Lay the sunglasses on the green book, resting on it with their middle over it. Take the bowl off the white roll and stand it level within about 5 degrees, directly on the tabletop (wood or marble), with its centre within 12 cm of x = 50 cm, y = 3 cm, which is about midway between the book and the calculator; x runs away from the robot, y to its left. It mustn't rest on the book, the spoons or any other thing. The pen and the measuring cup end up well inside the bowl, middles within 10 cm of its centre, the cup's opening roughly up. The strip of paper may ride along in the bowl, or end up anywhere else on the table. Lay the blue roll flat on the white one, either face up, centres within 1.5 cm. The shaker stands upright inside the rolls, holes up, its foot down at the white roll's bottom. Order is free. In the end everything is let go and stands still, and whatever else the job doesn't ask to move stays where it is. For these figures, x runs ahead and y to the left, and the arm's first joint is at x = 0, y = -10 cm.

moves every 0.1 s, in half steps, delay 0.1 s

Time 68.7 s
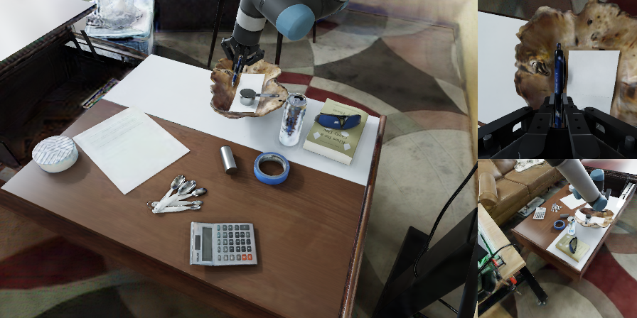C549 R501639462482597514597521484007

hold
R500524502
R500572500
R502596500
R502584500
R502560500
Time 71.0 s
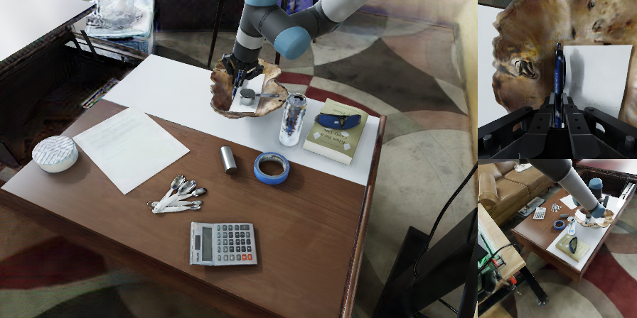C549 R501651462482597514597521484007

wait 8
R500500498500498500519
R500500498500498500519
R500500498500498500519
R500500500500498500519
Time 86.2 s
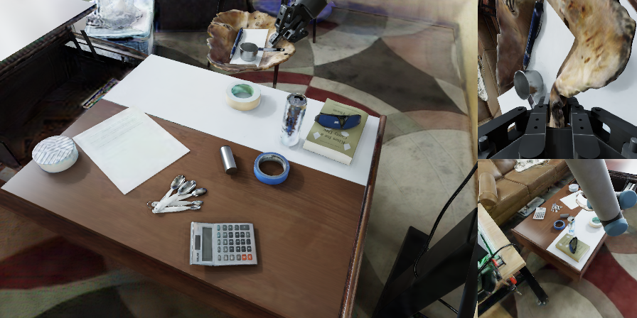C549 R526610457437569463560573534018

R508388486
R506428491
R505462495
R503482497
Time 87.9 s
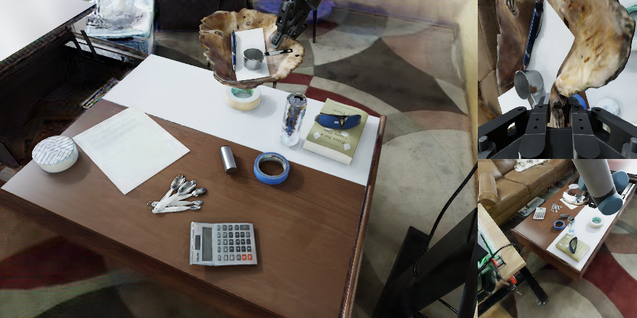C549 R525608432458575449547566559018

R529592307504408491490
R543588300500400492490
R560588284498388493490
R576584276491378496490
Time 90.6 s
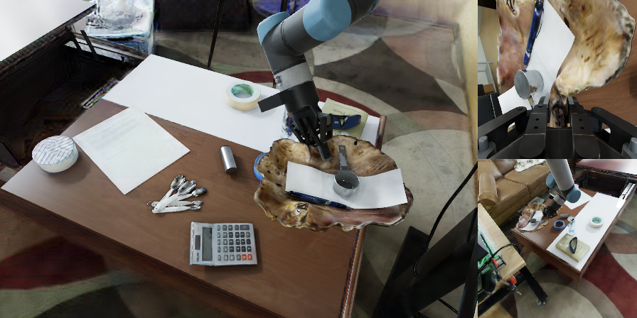C549 R549633368540568438463574556018

R500722500
R502680499
R503620497
R502568499
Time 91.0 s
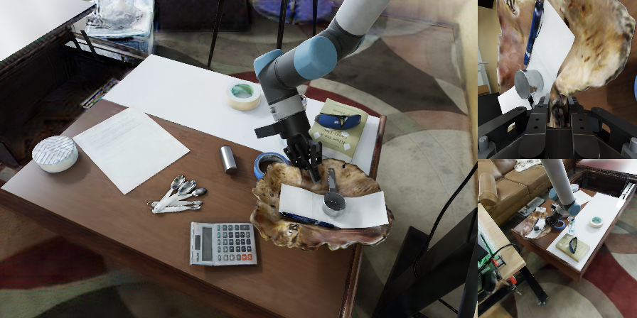C549 R548656368540568438463574557018

R500532500
R500516500
R500506502
hold
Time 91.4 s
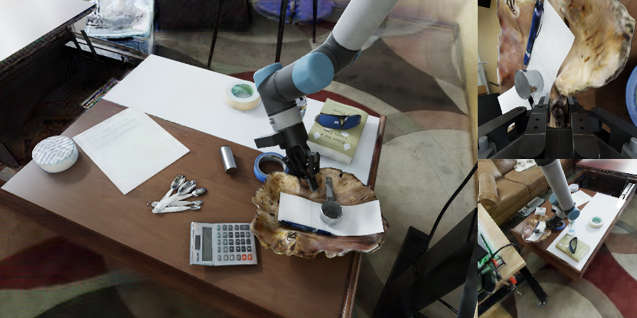C549 R549661368540568438463573557018

R500496502
R500494502
R500494500
R500494500
R500494502
R498496501
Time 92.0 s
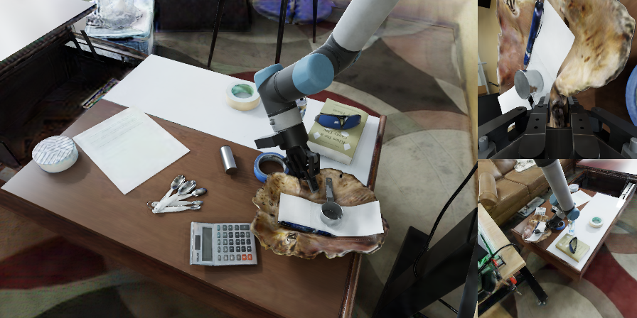C549 R549661368540568438463574557018

R498498501
hold
hold
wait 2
R500498498500500500518
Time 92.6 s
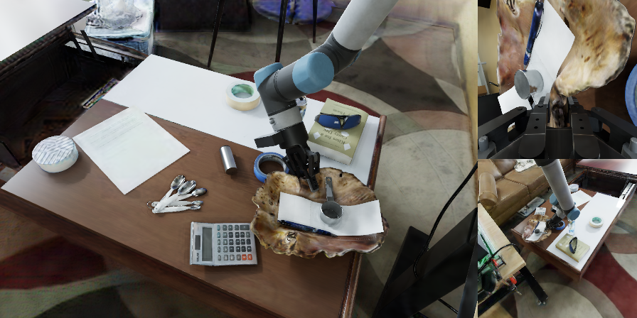C549 R549660368540568438463573557018

R501496496500500500518
R503496497500500500518
R503496497500500500518
R497488505500500500513
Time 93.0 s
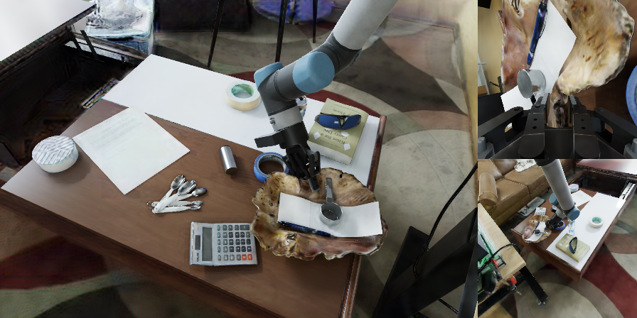C549 R549660368540568438463573557036

R492482514
R486476521
R485472527
R485474527
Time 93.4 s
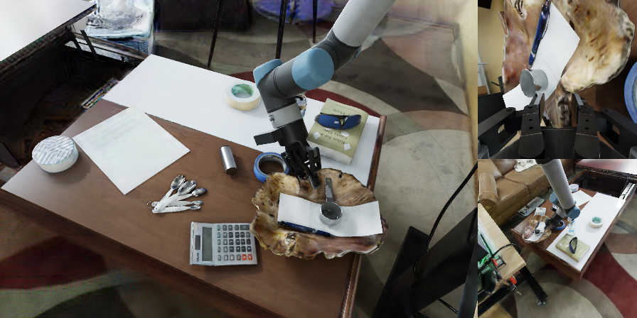C549 R548658370539568438463573557036

R485472527
R482470529
R482470530
R481468532
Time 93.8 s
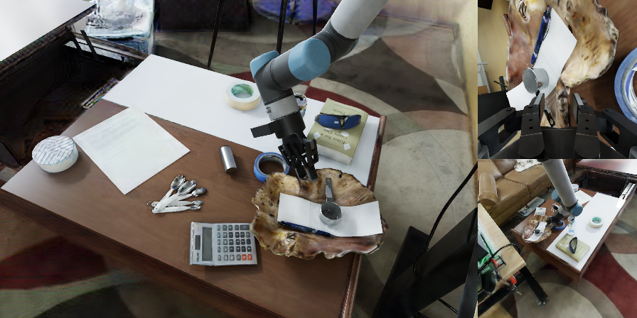C549 R546654373539568438463574557036

R484470529
R488478522
R494486515
R498492510
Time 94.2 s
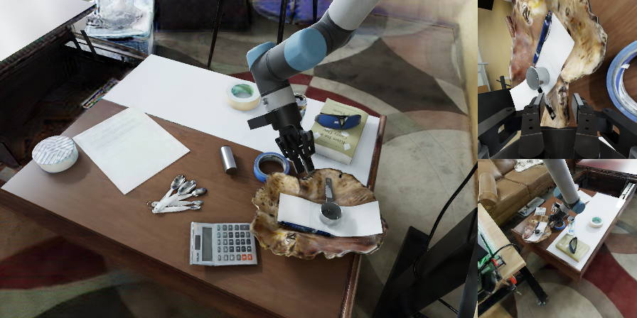C549 R544651376539568438463574557036

R499498506
R499500504
hold
hold
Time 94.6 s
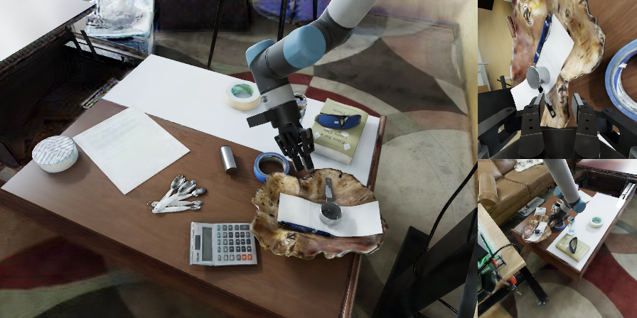C549 R543651376539568438463573557036

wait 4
R502502499500498502500
R500502502502496507500
R497502505507490514500
R494502509513484522500
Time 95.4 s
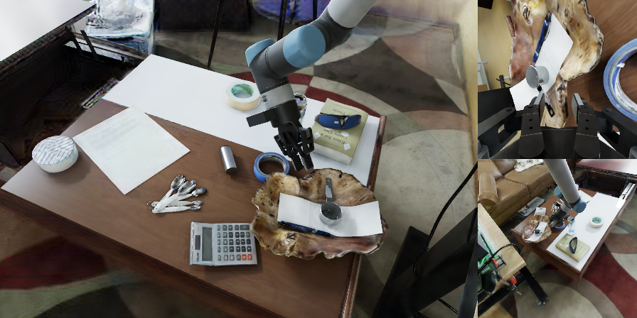C549 R543651377539569439461573557036

R488498514519478530500
R483492518525472538500
R478486521530468543500
R474476522533462548500
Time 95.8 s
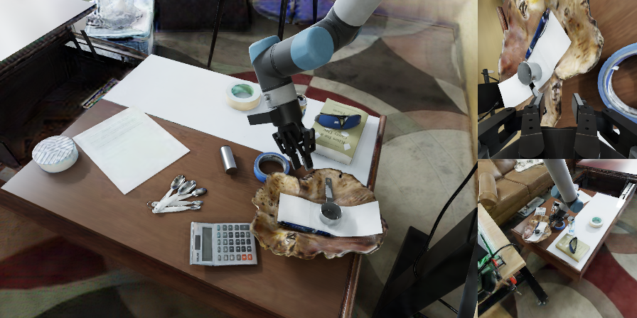C549 R542651379535578448447562558036

R471464524537460551500
R471450524540456552500
R471438524543456550500
R474426522543456548500
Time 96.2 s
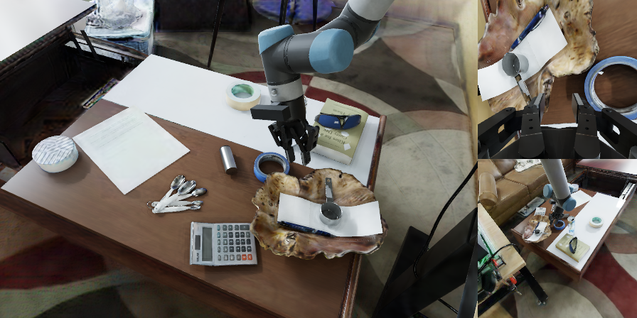C549 R539647382524591466426540555036

R477418519542456544500
R480412515541458542500
R482412512538462537500
R485416509535468532500
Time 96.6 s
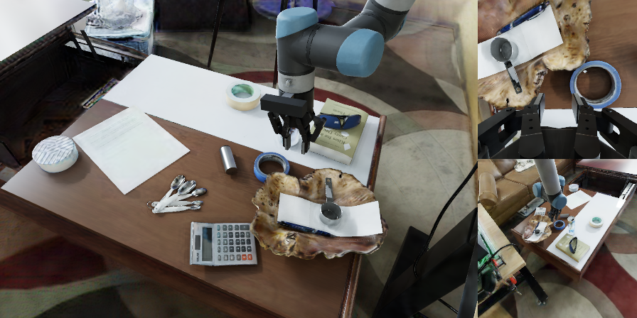C549 R537638384511598486412516545036

R488426505528474526500
R491444504522482518500
R493462502514488512500
R494476500509492506500
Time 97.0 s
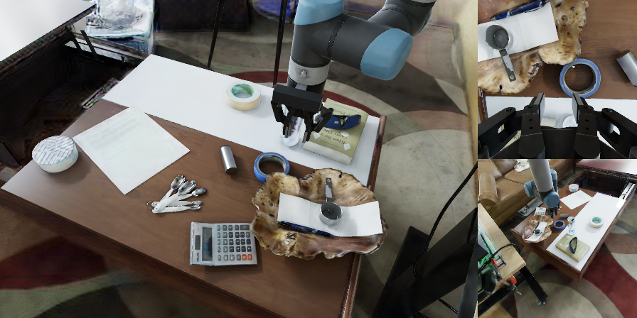C549 R536630385502600498407503537036

R496486499505496503500
R496490499
R497494497
R497496497
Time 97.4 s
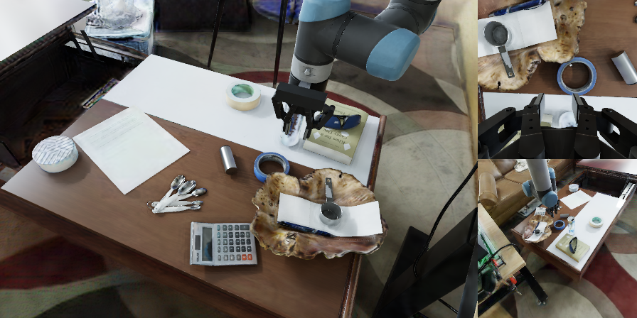C549 R536629385501600500407501536036

R497498497
R498498500
hold
hold
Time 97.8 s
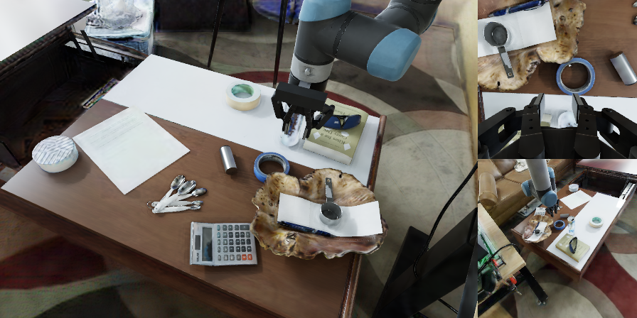C549 R535629385500600500407500535036

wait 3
R497538503
R494618507
R497700503
R502722499
R505682495
R508624494
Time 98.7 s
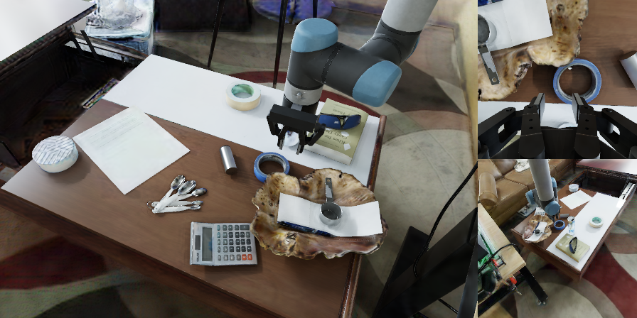C549 R534649386500600500407500536036

R508570494
R505536495
R505516497
hold
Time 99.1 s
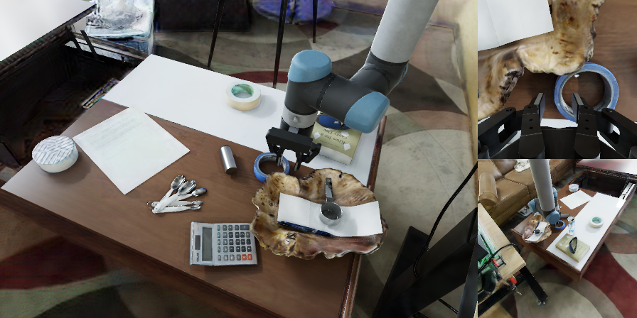C549 R535659385500600500407500536036

R500494500
R500488502
R500488502
R498488501
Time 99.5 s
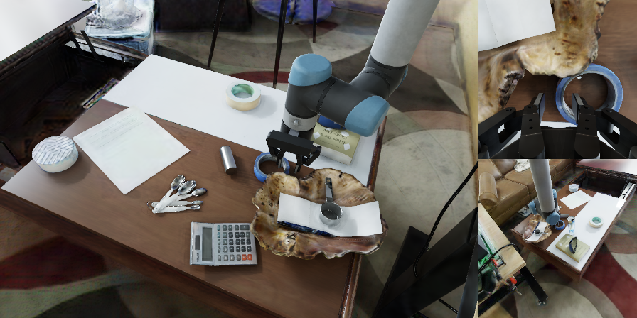C549 R536660384501600500407500536036

R497490503
R497494503
R498496501
hold
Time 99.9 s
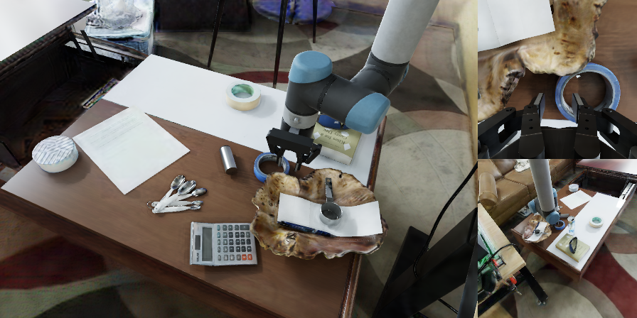C549 R535658385500600500407500536036

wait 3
R500518500
R500548500
R500564498
R502558499
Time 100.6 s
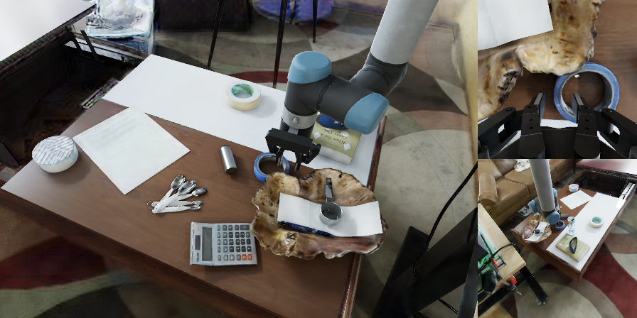C549 R535661385500600500407500536036

R503542497
R503526497
R503514497
R502510499
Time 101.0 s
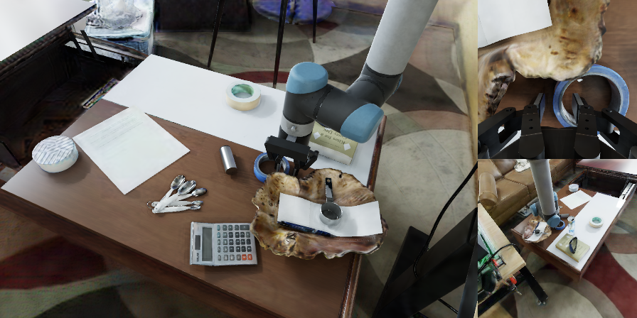C549 R535665385500600500407500536036

R502506499
R502506499
hold
hold
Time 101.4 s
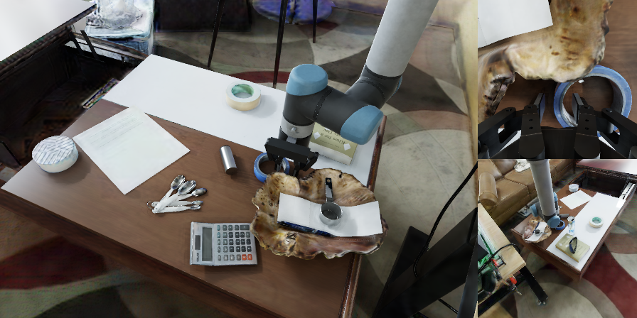C549 R535666385500600500407500536036

hold
hold
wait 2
R500498500500500500464
R500498500500500500464
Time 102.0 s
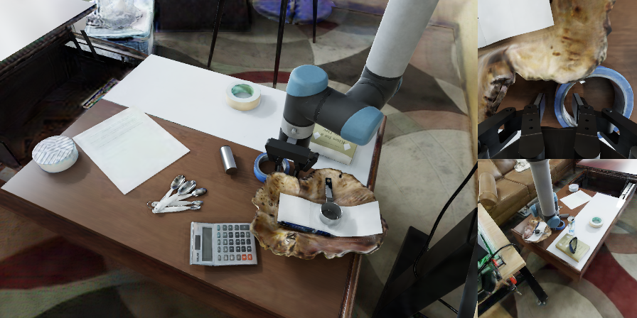C549 R535666385500600500407500536036

R500498500500500500464
R500498500
R498496501500500500477
R498496501500500500488
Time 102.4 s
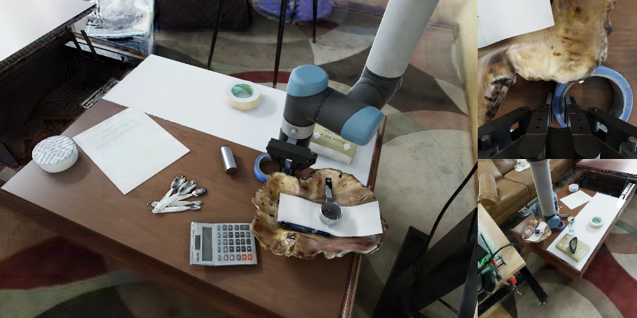C549 R536666385501600500407500536013

R498496501500500500488
R498498501500500500488
R498490510
R497484518
R495478528
R496474532
R495470536
